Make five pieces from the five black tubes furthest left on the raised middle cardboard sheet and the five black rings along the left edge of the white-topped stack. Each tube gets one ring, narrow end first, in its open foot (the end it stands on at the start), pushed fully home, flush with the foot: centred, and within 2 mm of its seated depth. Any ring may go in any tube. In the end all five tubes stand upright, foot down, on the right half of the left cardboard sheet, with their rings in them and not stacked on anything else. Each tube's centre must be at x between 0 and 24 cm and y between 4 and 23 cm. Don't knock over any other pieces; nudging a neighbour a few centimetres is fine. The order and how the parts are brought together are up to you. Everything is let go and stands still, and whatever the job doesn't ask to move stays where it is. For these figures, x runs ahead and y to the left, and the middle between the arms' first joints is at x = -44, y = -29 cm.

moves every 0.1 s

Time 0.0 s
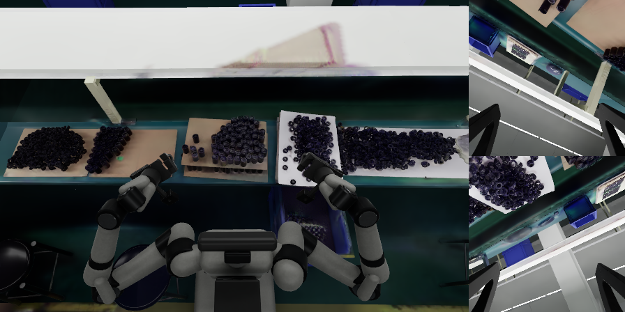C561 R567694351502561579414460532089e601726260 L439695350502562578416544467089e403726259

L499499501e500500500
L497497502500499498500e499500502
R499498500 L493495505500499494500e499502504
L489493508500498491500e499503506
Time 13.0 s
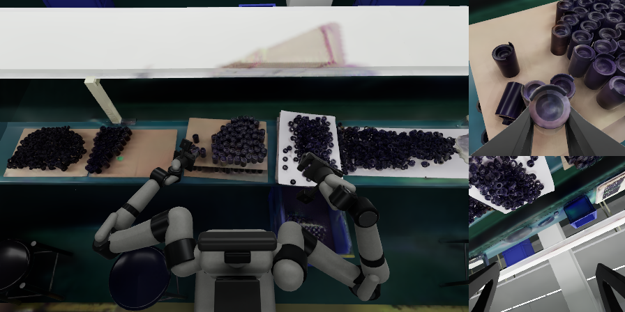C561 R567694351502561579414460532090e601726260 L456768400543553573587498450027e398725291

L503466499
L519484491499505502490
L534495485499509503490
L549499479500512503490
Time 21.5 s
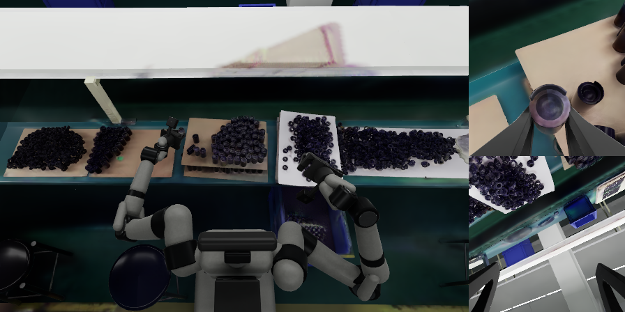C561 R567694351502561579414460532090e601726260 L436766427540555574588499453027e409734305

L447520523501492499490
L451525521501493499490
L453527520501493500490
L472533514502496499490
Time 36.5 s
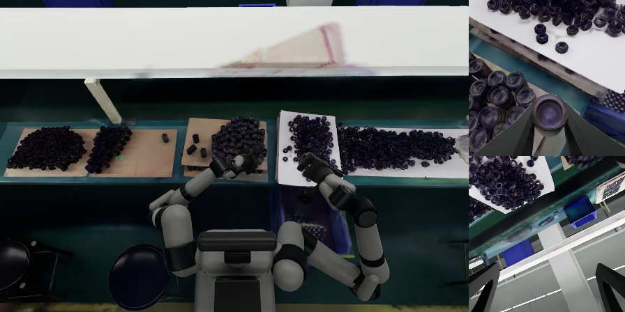C561 R567694351502561579414460532089e601726260 L530756385569560541547507412026e432744319

L436503523500490498490
L437507520499490499490
L437507521499489499490
L438505521499489498490
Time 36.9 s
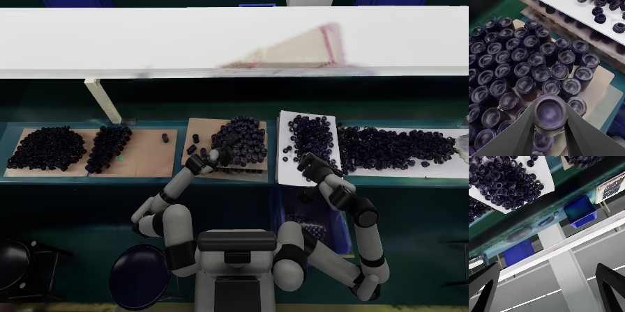C561 R567694351502561579414460532089e601726260 L500755398562557554562506422026e418742310

L439506520499489498490e473488481
L439505521499489498490e475485483
L434506524499488499490
L432505525500487499490
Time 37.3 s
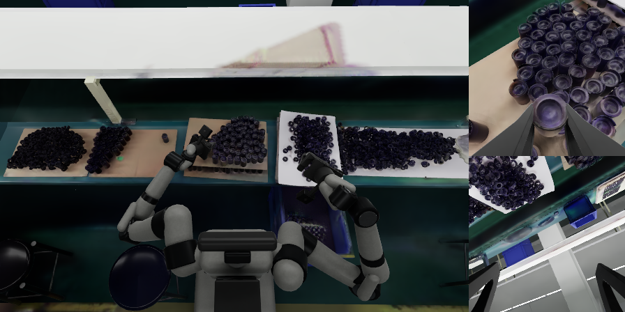C561 R567694351502561579414460532089e601726260 L474755408554555564575504434026e410738303

L438507522499488498490
L438506522499489497490
L437507522499489497490
L437510522499488498490
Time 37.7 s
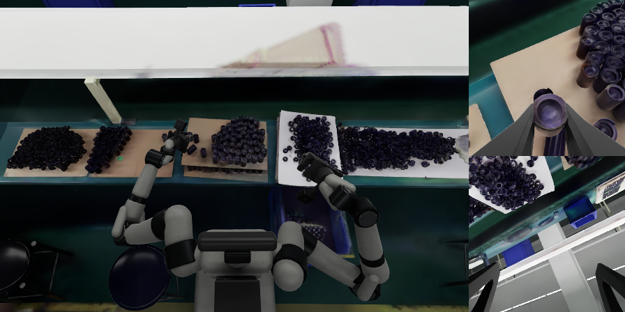C561 R567694351502561579414460532089e601726260 L450756417545553572584502446026e407737300

L440520518499490499490
L440526515500492499490
L440533513500492500490
L441536511499491501490
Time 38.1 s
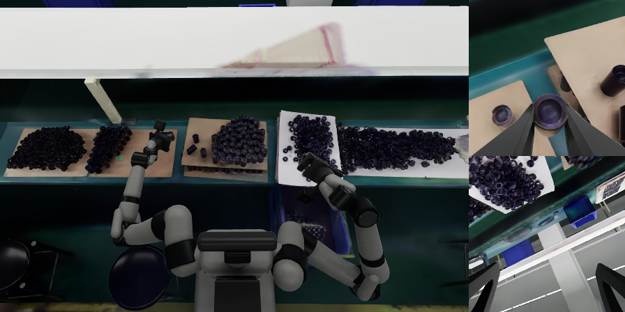C561 R567694351502561579414460532089e601726260 L422768424535553577591500459026e407737300

L460543508499494500490
L477548506500497499490
L496543503
L501535501
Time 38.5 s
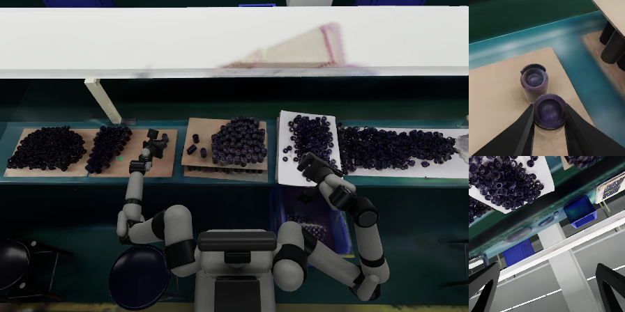C561 R567694351502561579414460532089e601726260 L411785425531554578593499464026e410740302

L504520502
L503515501
L502505501
L502504500
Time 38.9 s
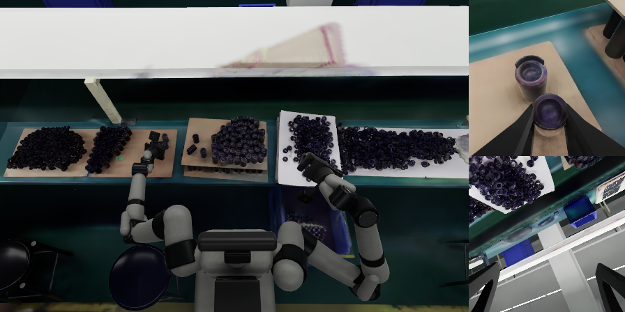C561 R567694351502561579414460532089e601726260 L412790426531553579593499464026e412742303

L502503500500501500529
L502502500500501500529
L502502500500500500525
L502501500500500500507
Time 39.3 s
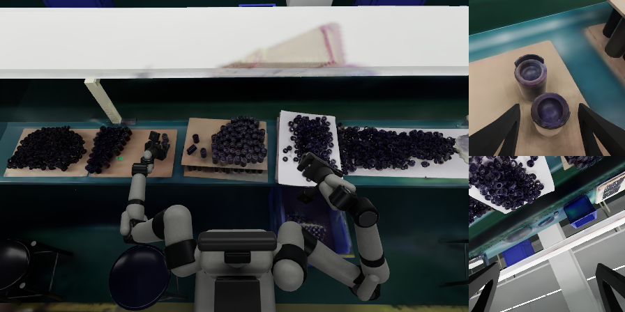C561 R567694351502561579414460532089e601726260 L412790426532553579593499463053e413742303

hold
hold
hold
hold
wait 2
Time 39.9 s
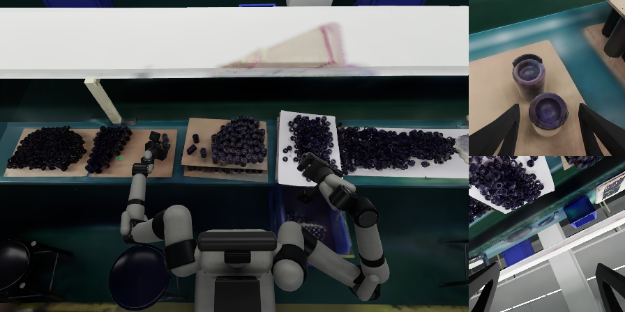C561 R567694351502561579414460532089e601726260 L413791426532553579593499463053e413742303

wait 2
L500492500
L500484500
L499465500
L493451500
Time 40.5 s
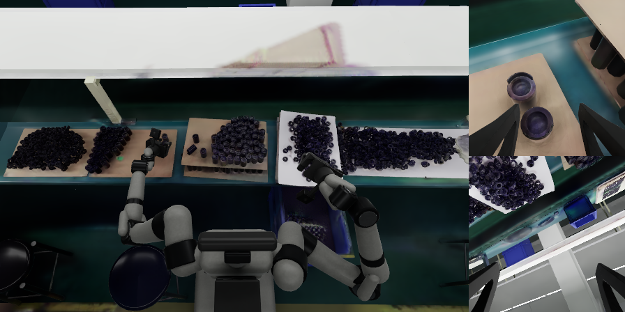C561 R567694351502561579414460532089e601726260 L415782426533553578592498462053e411740302

L494451500
L498459499
L515474492500505501500
L529485486501509500500
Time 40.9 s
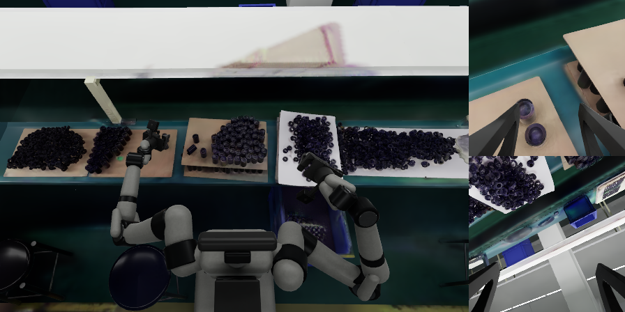C561 R567694351502561579414460532089e601726260 L419765425536551578591501458053e406736300

L545491478502513499500
L555497471501516498500
L557499472501517498500
L552501476502516499500
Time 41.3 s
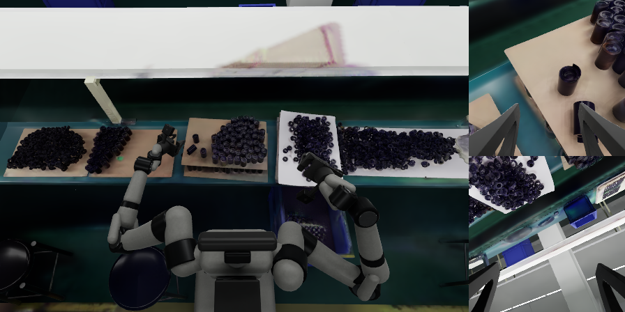C561 R567694351502561579414460532089e601726260 L438763416550548572582500442053e405736295

L535503483501511499500
L522506488500507499500
L507504495
L503501497
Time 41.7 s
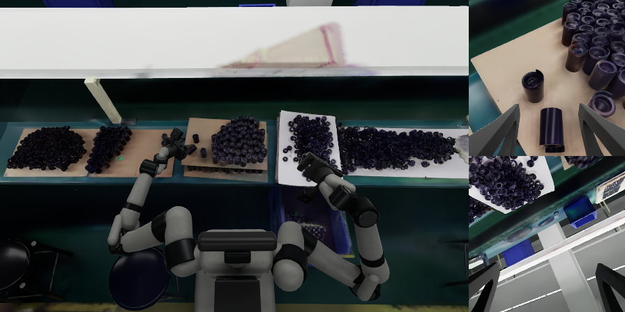C561 R567694351502561579414460532089e601726260 L449764412559546566575500434053e405737293

hold
hold
hold
hold
hold
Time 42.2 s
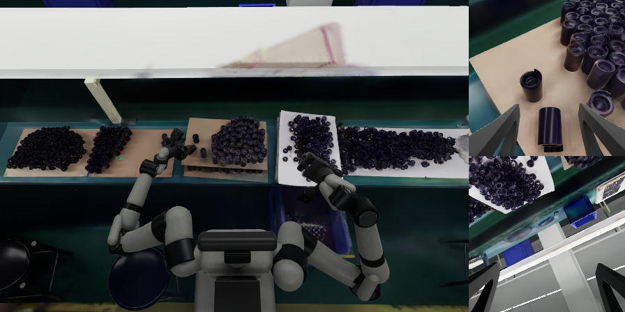C561 R567694351502561579414460532089e601726260 L449764411559546566575500434053e405737293

hold
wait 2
L499506499
L499512498500502500500
L499521498
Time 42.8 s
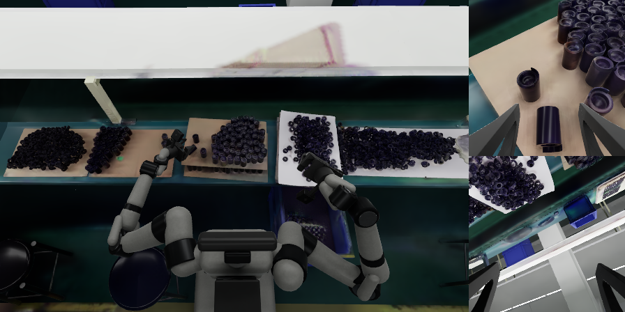C561 R567694351502561579414460532089e601726260 L449766411560546565573501432053e405738293

L498527499
L499527499
L501525500
L500521501
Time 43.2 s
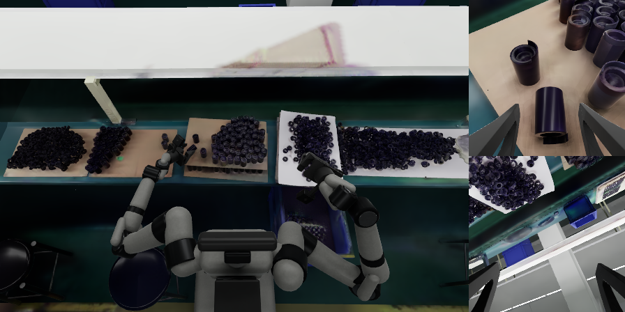C561 R567694351502561579414460532089e601726260 L449777411560547565573501432053e406740292

L500518501
L500509501500500499482
L500503501500500499482
L500500501500500500490
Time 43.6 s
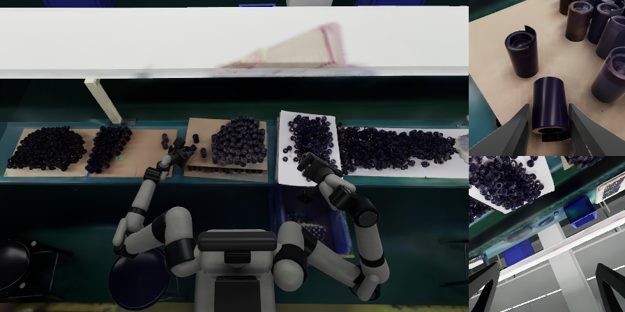C561 R567694351502561579414460532089e601726260 L449780410561547564573500431035e407742292

hold
hold
hold
L500501501499499499465
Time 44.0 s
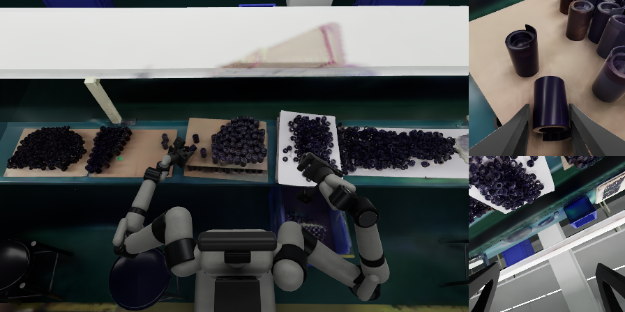C561 R567694351502561579414460532089e601726260 L448780410560547564573500431031e407742292

L501500500500499499465
L500500500500500500473
L500499501500500500474
L500499500500500500474
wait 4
L500493501
L500486500
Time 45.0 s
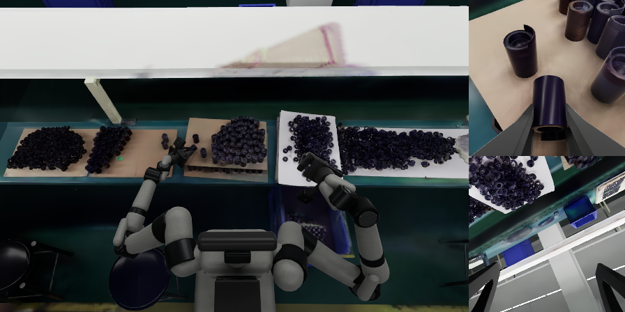C561 R567694351502561579414460532089e601726260 L449780410561547564573500431026e408742292

L501479499
L498474499
L498481498502506509490
L499489498503513516490
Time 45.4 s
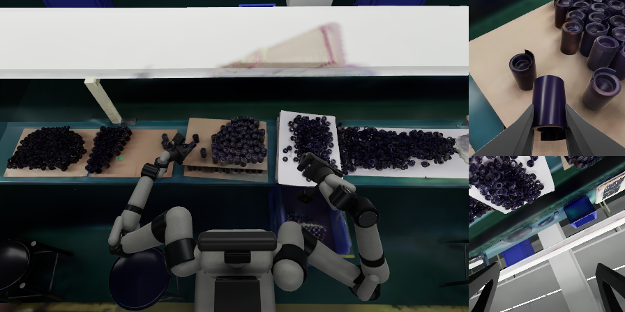C561 R567694351502561579414460532089e601726260 L449772409561550561569505428026e404737293

L500491498504517520490
L500489498505517520490
L498489498504517521490
L499489497504518520490
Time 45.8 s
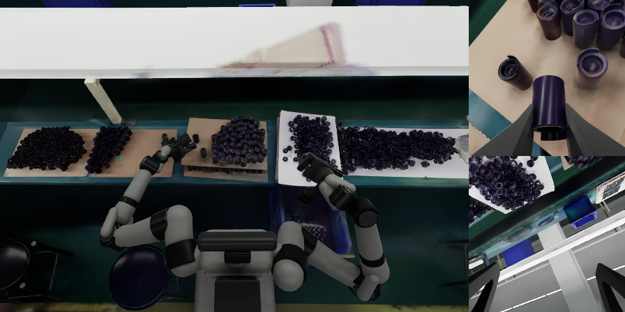C561 R567694351502561579414460532089e601726260 L449770408558563551548523416026e401728297

L500488498505518520490
L499490498505517520490
L500491496504518520490
L500491496504518520490
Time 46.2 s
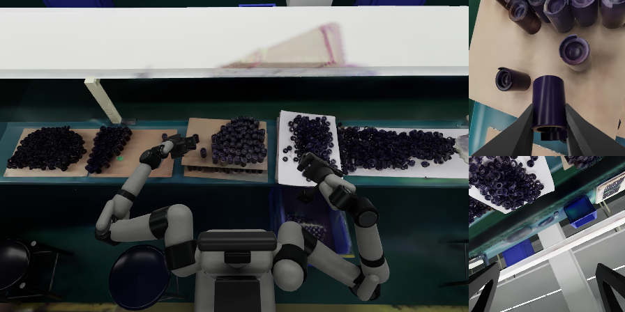C561 R567694351502561579414460532089e601726260 L449767407550576541517538409026e399720300

L500492497504517520490
L501494497504517520490
L501496497504518520490
L501497497504518519490
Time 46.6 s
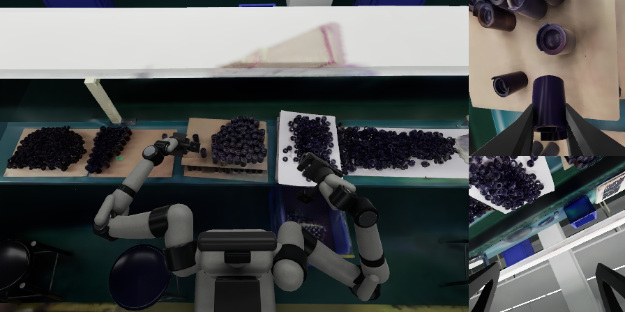C561 R567694351502561579414460532089e601726260 L448766405533588534478543412026e400715303

L501499497504517519490
L502499498504517520490
L502500498503518520490
L503499498504518519490
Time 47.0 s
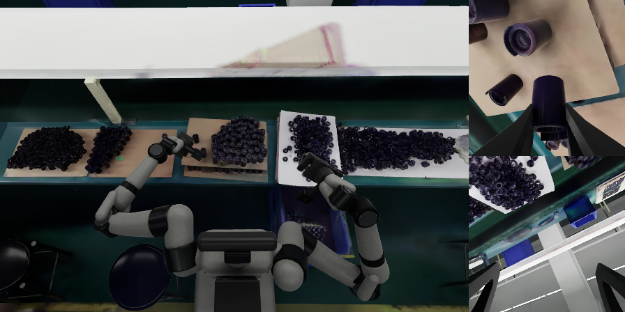C561 R567694351502561579414460532089e601726260 L448767404517593533449537422026e400713305

L501501499504517519490
L500503497503517520490
L503503498503517519490
L502502499504517519490
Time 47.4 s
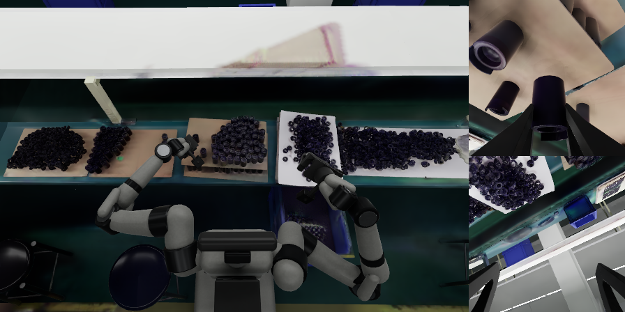C561 R567694351502561579414460532089e601726260 L447769403499594535424522439027e402712308

L503502498504518520490
L502503498504518520490
L503505499503513514490
L502509498502508508490
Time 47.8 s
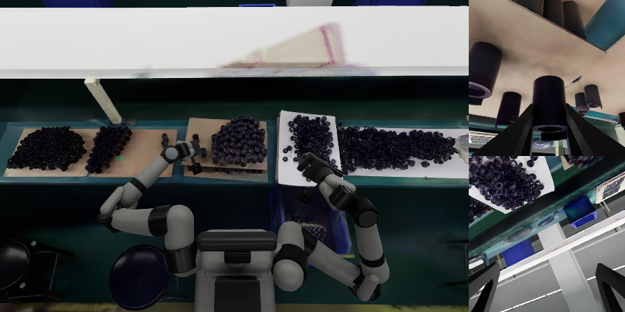C561 R567694351502561579414460532089e601726260 L447771402484589542409503459027e403712309

L501514499501504504490
L502518499
L504519498
L502516498
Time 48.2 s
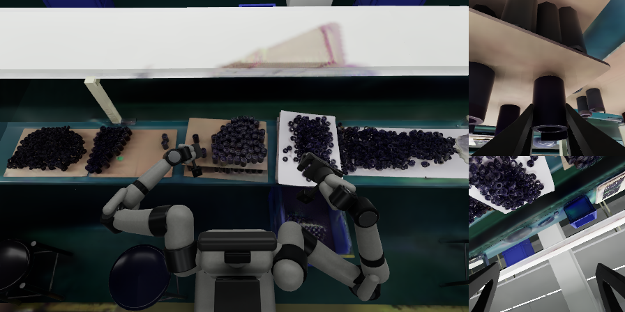C561 R567694351502561579414460532089e601726260 L447776402481588544408499462027e404715309

L502507500
L502503500
L502502500499500499522
L502501500499500500522
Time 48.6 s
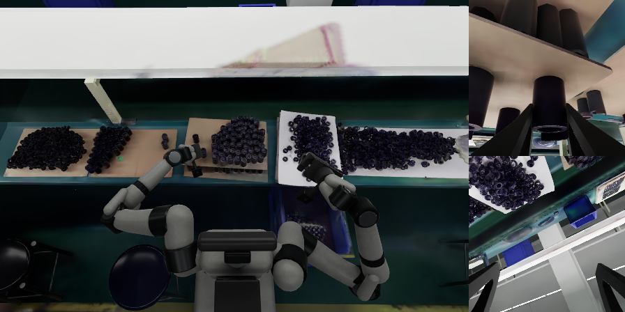C561 R567694351502561579414460532089e601726260 L447777403482588544408500462036e404716309

L502500500500500500520
L502500499500501500505
hold
hold
L501493499
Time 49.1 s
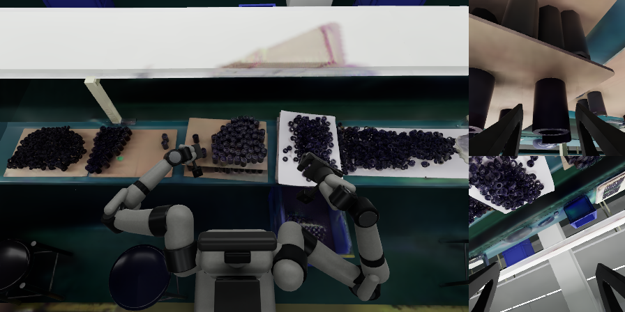C561 R567694351502561579414460532089e601726260 L448777403482588543408500462047e404716310

L500486499
L500477500
L497471500
L496478501499495496500
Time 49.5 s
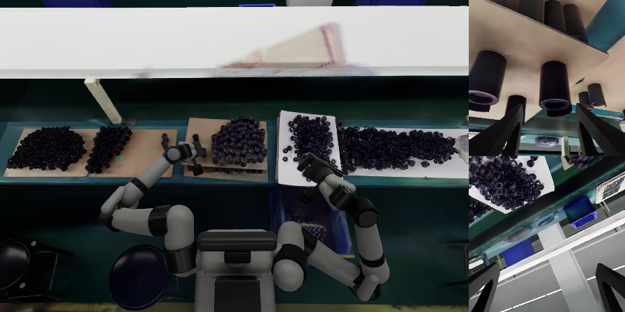C561 R567694351502561579414460532089e601726260 L449770402484589542407502462047e403712310

L497488501497490490500
L496496500495486486500
L495498500493484484500
L494499500493482482500
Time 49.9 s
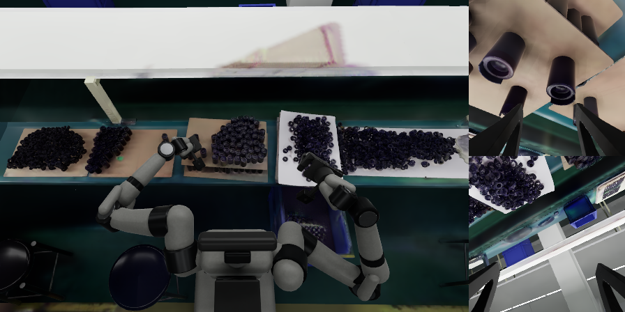C561 R567694351502561579414460532089e601726260 L450767402495593535416515448047e403710309

L495500499493482482500
L496500499493483482500
L497499500494484481500
L497499500494483482505
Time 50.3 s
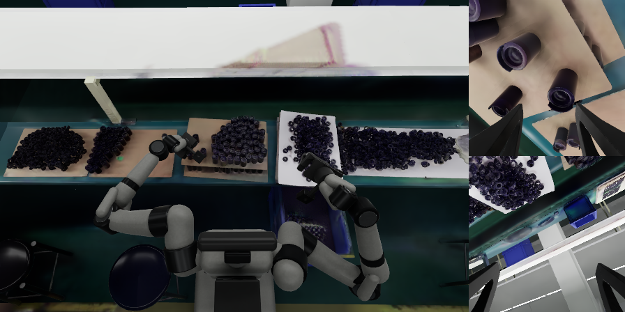C561 R567694351502561579414460532089e601726260 L450766401514595526437529428047e401711307

L496500500494483482505
L497500500494484482500
L495500500494483482500
L496500500493483482500
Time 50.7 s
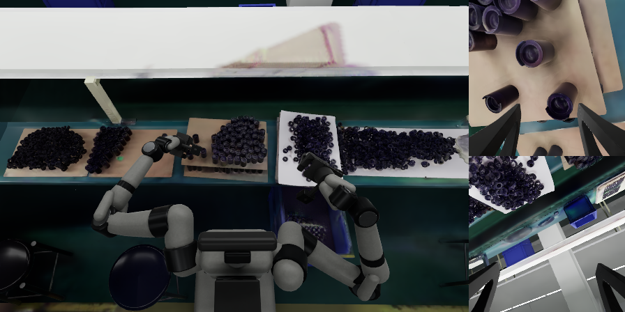C561 R567694351502561579414460532089e601726260 L450765401534591523465535413051e400711305

L496501500493483482500
L496501501494483482500
L496501500494483483500
L495502500493483483500
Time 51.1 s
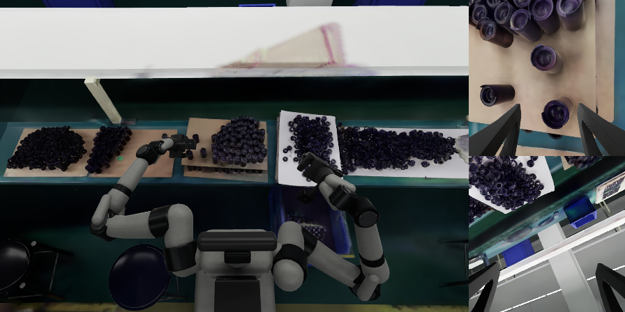C561 R567694351502561579414460532089e601726260 L451765401554580525499530405051e399712302

L496501500493483482500
L495502501493483482500
L495503500493483483500
L495503500493483482500
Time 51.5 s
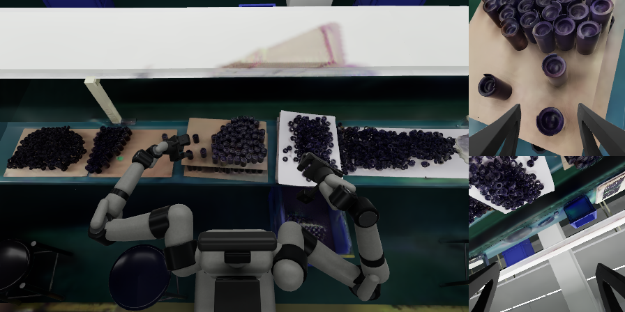C561 R567694351502561579414460532089e601726260 L451764401568566532528517406051e397713299

L496502500493483482500
L496503500494484484500
L495503500494486486500
L497502499497492492500
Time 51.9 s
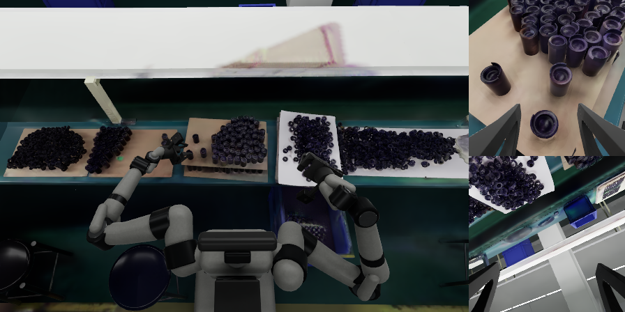C561 R567694351502561579414460532089e601726260 L450765401574553542549501413051e397715296

L498501500499497498500
hold
L499498501
L499498501
L499498501
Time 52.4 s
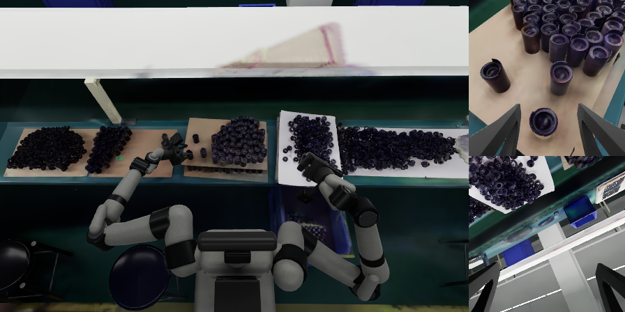C561 R567694351502561579414460532089e601726260 L450765401574553542550500413051e396715295

hold
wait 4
L500507501
L500513502
L500524502
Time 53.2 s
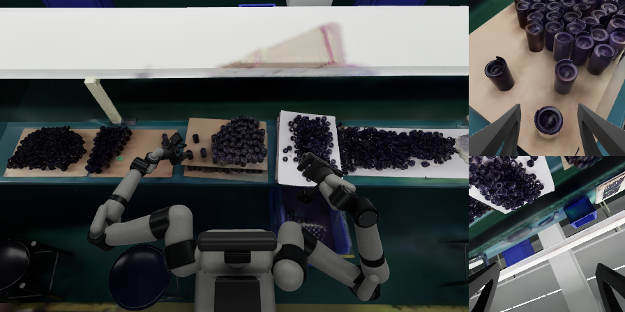C561 R567694351502561579414460532089e601726260 L448767403573553544551501414051e397717296

L501531500
L503529498
L504521498
L503510499500501500485
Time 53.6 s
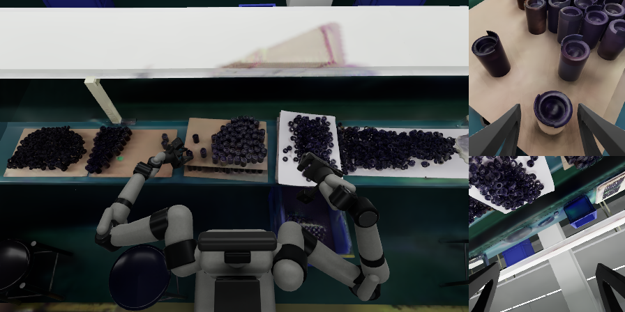C561 R567694351502561579414460532089e601726260 L448776403572553544552501414048e399723296

L503504498500502500485
L502502498500501500491
L503502498
L502502499
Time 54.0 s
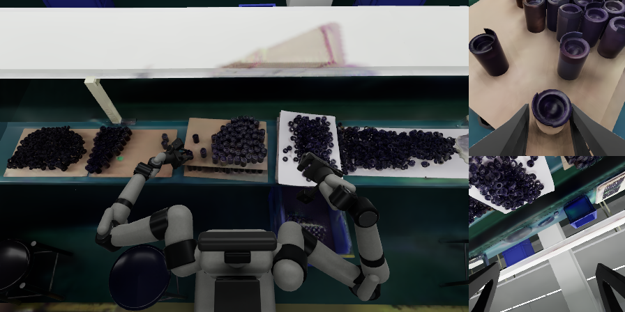C561 R567694351502561579414460532089e601726260 L448777403573553544551501414036e399724296

L502501499
L502501499500501500464
L502500499500501500464
L501501499500501499473
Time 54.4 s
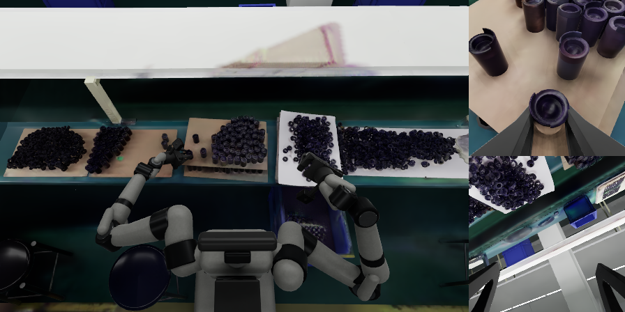C561 R567694351502561579414460532089e601726260 L449777402573553543551501414027e399724296

L501501499499501499473
L500501500499500500474
hold
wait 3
L500494500
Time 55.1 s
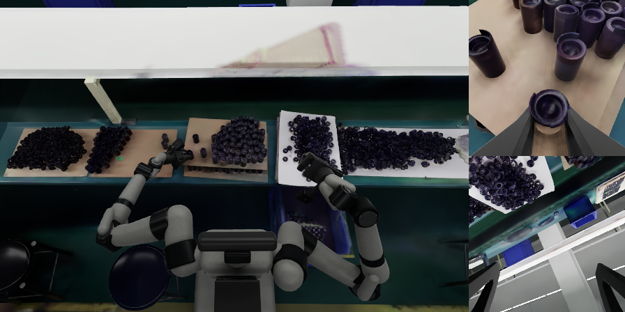C561 R567694351502561579414460532089e601726260 L449777402573553543550500414026e399723296

L500486500
L500469500
L498453501
L506453504503499502490
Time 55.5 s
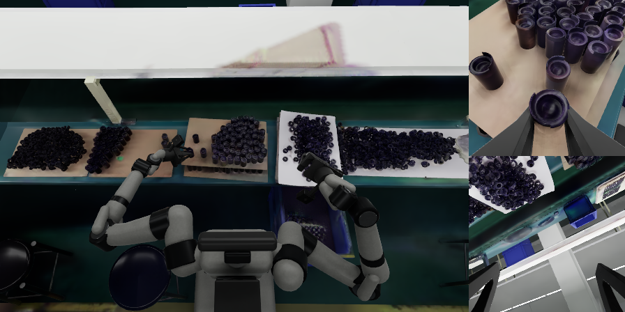C561 R567694351502561579414460532089e601726260 L451769400575553540549497413026e397718296

L516466502503499502490
L539485495501500501490
L553496493500500502490
L565496492501501501490
